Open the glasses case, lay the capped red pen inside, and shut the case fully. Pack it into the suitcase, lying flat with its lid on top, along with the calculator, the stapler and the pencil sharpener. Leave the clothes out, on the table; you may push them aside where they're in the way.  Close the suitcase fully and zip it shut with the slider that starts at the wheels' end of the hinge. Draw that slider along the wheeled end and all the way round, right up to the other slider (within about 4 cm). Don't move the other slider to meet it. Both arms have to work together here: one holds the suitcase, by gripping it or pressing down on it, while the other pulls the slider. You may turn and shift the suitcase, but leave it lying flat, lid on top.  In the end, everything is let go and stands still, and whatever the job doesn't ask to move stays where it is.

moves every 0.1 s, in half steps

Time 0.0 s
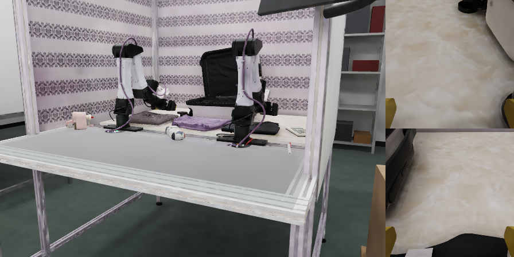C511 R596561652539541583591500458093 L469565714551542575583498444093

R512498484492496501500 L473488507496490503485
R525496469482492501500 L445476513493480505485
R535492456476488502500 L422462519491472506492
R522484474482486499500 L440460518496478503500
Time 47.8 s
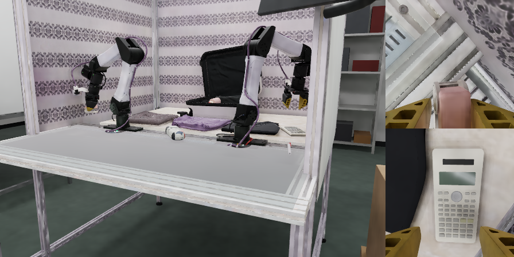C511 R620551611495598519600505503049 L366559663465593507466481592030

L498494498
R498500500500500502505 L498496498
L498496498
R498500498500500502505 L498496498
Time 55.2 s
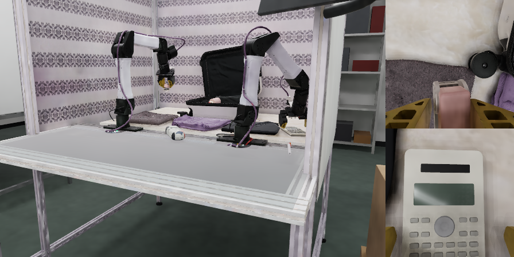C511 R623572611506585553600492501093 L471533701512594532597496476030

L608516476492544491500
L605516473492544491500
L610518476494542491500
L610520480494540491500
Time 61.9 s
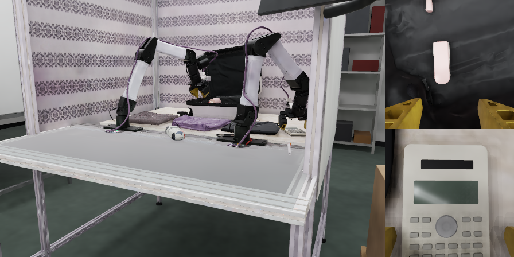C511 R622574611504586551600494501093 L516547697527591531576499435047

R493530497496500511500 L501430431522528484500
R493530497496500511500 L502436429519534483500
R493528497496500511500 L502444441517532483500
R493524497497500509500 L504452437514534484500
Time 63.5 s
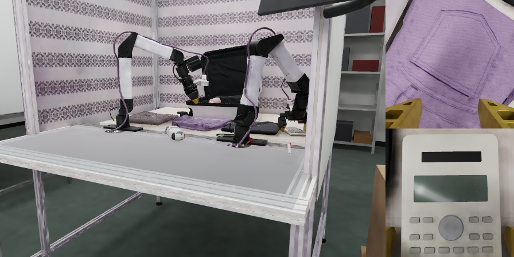C511 R621577611501586551600498500093 L509549653540592505508502400047

R498512500 L490488413502556489500
R498512500 L486486413500558488500
R498512500 L484486413500558488500
R498512498 L480488414498558488500
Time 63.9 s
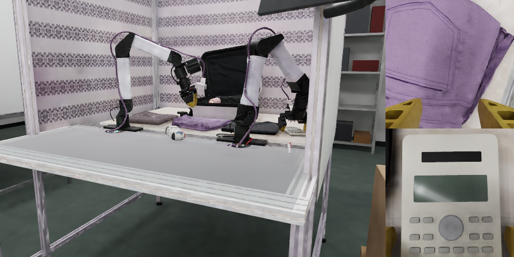C511 R621577611501586551600498500093 L505552639537593492477501403047

R498512498 L476490415498558488500
R498512500 L470490416496556488500
R498512500 L468490416496556488500
R498512500 L464490417494558489500
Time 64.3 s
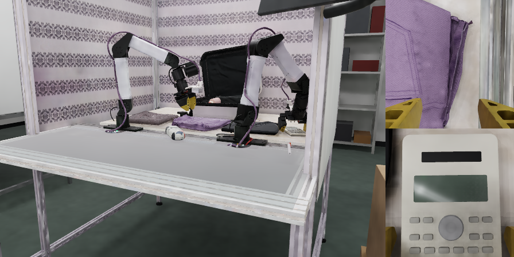C511 R621577611501586551600498500093 L501555628533593483455500411047

R498512498 L460490417494558489500
R498512498 L454492420492558489500
R498512500 L450492421492558489500
R498512500 L447492424490558489500
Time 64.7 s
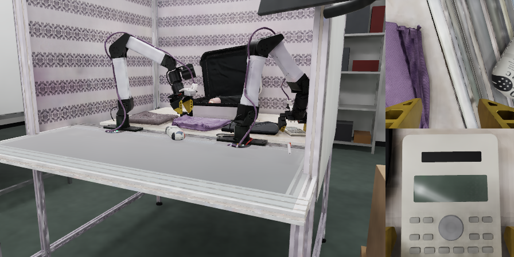C511 R621577611501586551600498500093 L494557616527592471429498429047

R498512500 L443494424490558491500
R498512498 L444498428490556491500
R498512498 L447500434490550491500
R498512500 L456498444490540491500
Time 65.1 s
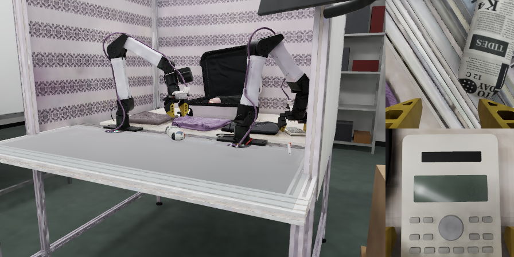C511 R621577611501586551600498500093 L487560607518591463413497450047

R498512500 L466496453490532491500
R498512500 L475496458490528491500
R498512498 L482496462490524491500
R498512498 L488494465492520491500
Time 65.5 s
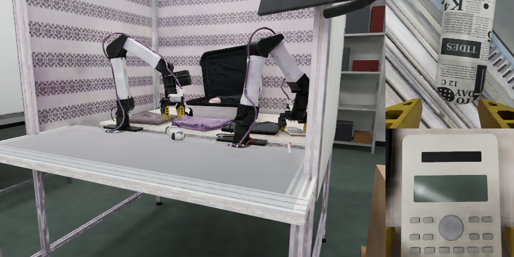C511 R621577611501586551600498500093 L482562603512591460408496462047

R498512498 L493494469492516489500
R498512500 L493496469492514491500
R498512500 L491500471491514493500
R498512500 L493498473491512493500
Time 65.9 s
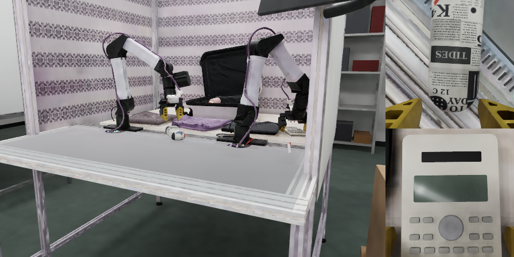C511 R621577611501586551600498500093 L481563600511591459406497467047

R498512498 L496498474491512493500
R498512498 L496498476493510495500
R498512498 L497496480493508495500
R498512500 L497496482493506495500
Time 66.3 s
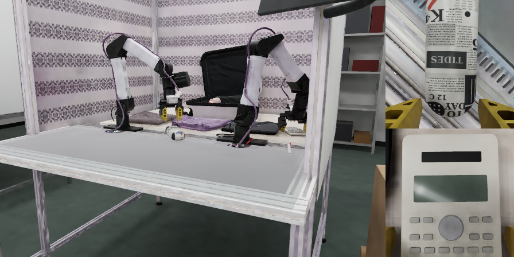C511 R621577611501586551600498500093 L481564599511590458405498470047

R498512500 L498496486493504495500
R498512500 L498496486493504497500
R498512498 L498494486493504497500
R498512498 L500494488493502497500
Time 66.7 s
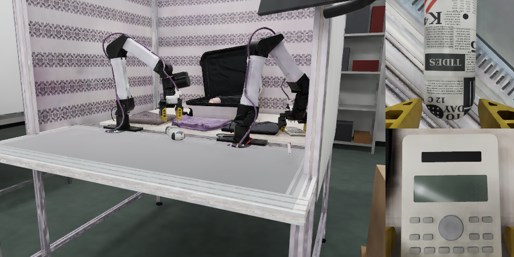C511 R621577611501586551600498500093 L481564598511590457404497471047

R498512500 L500494490495502497500
R498512500 L499496494
R498512500 L502494498
R498512498 L502494500
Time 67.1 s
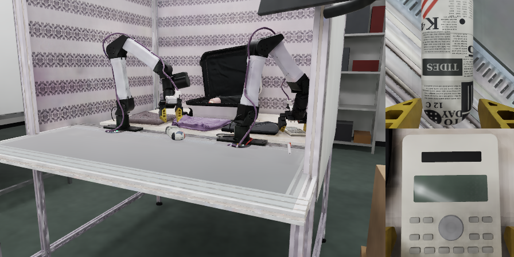C511 R621577611501586551600498500093 L480564597510589456404497472047

R498512498 L502494502
R498512500 L502494502
R498512500 L502494502
R498512500 L502496502
R498512498
R498512498
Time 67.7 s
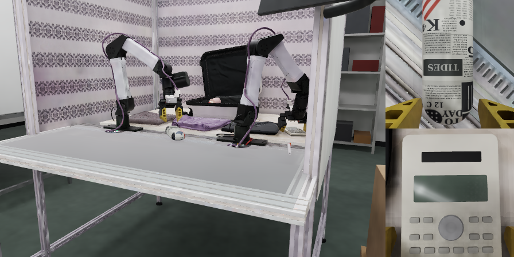C511 R621577611501586551600498500093 L481563597511589456404498472047

R498512500
R498512500498498502495 L504502497500498500533
R498512500498498502495 L505506493500498500533
R500512498498500502490 L506510489500500500517
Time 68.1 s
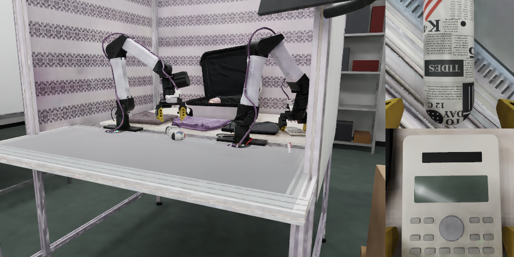C511 R621577611501586551600499500087 L481563597512589455404499472080

R500512498498500502490 L508512487
R499512496496500503490 L508518485
R497512496496498503490 L508524485
R497512496496500503490 L506536489501496506500
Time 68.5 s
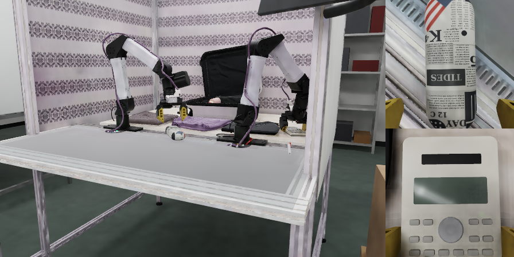C511 R621577611501586552600499500080 L482563594513588454403501474080

R497512496496500503495 L505542493503496506500
R497512494496500503495 L502544498503496506500
R499512494496500503495 L500542498503496506500
R497512494496500503505 L502538500503496506500
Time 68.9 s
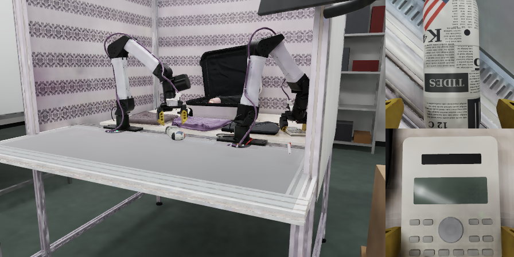C511 R621577611501586552600499500080 L482567594513588454404501473080

R497512496 L500538500503496506500
R497512496 L500538500503496506500
R497512496 L498536500503496508500
R497512496 L498530500503496508500
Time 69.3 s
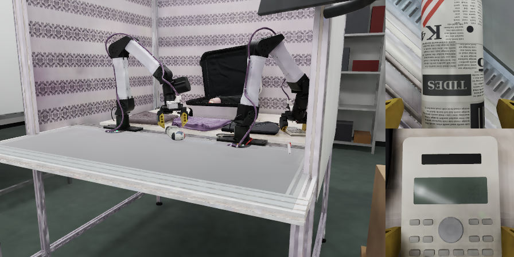C511 R621577611501586552600499500080 L483570594514588454404501473080

R497512496 L498526500503496508500
R497512494 L496524501503498508500
R497512494 L494524503503498508500
R497512494 L494524503503498508500
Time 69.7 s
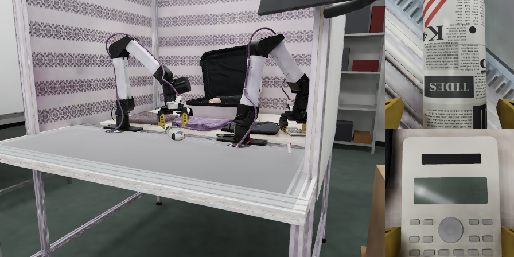C511 R621577611501586552600499500080 L483570594514588454404501473080

R497512496 L494522501503498508500
R497512496 L494518503503498508500
R497512496 L498510500
R497512496 L500504500
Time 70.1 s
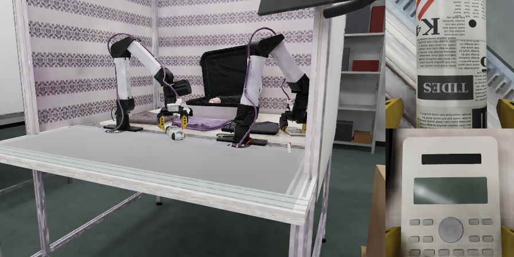C511 R621577611501586552600499500080 L482572594511588455404498473080

R497512496
R497512494
R497512494
R497512494
R499504496496498501500 L502500502502500498495
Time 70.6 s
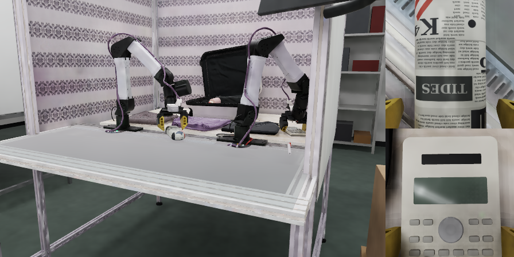C511 R621577611501586552600499500080 L482573593511589455404498472079

R502498498498498498500 L502500502502500498495
L502500502502500498490
R504492497497500496500 L501500504502498498490
R506486499499500494500 L500500502502500500490
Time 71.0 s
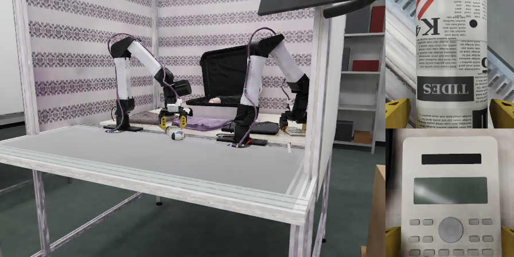C511 R621577611501586552600499500080 L482573594511589455404498472067

R506484499499498492500 L500500502500500500490
R508480499500500490500 L498500500500500500490
R510474500500500490500 L498500500500500500490
R510472500500500488500 L498498500500500500495
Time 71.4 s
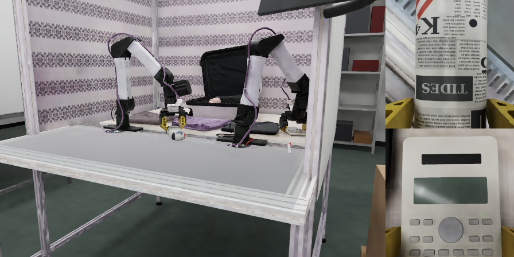C511 R621577611501586552600499500080 L482573594512589455404498472060

R510472500500500488500 L498498500500500500495
R510472500500500488500 L498500500500500500495
R510472500502500489500 L498500500500500500505
R510474500502500489500 L498498500
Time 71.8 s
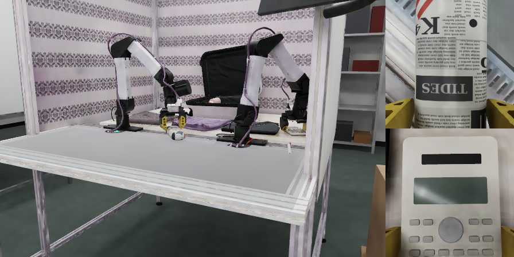C511 R622576611503586551600496500080 L482573594512589455404498472060

R507476503503498491500 L498500500
R503484504503498495500 L498500500
R500492502 L498500500
hold
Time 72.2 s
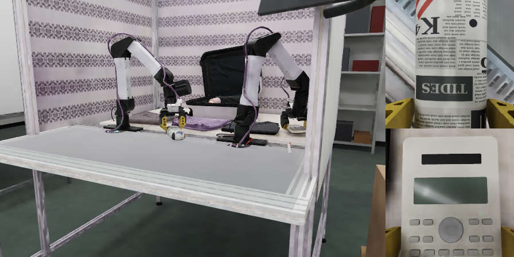C511 R623574611506586551600493500080 L482573594512589455404498472060

R498498502
R499498504
R501496504
R501498504
R501496504
R501496504
R501496504
R503496504
R503496504
R502484502
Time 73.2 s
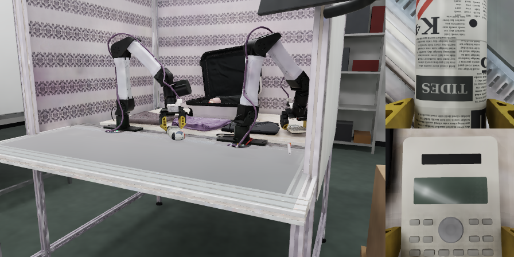C511 R622574611505586551600494500080 L482573594512589455404499472060

R502470502
R501454506
R502442510
R498438512502502502500
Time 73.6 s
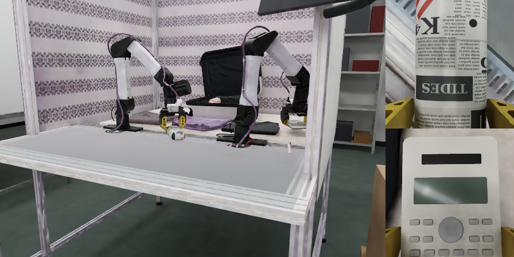C511 R623568611506585552600493500080 L482573594512589455404499472060

R492438513501504506500
R486438516500504510500
R481436519500506512500
R478434526500508512500
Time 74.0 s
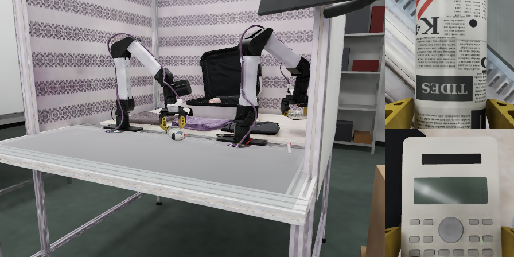C511 R623558614505585552600494501080 L482573594512589455404499472060

R475432533498510512500
R470442550494512513500
R467452560490516514500
R476474540488516512500
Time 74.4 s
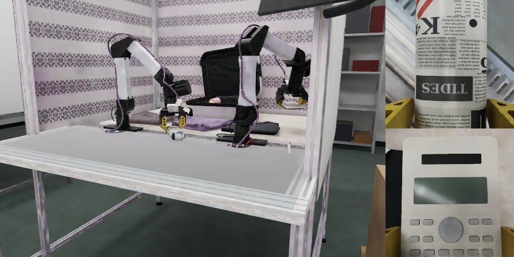C511 R618548623501585553600498501080 L482573594512589455404499472060

R478490540485520509500
R481502546482522503500
R487506545482522501500
R485502555486522498500
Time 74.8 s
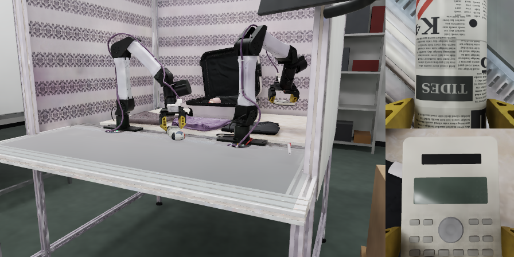C511 R610546631499588548600502499080 L482573594512589455404499472060

R489502559485526496500
R494506552487524494500
R489508559489524494500
R492508560490528491500
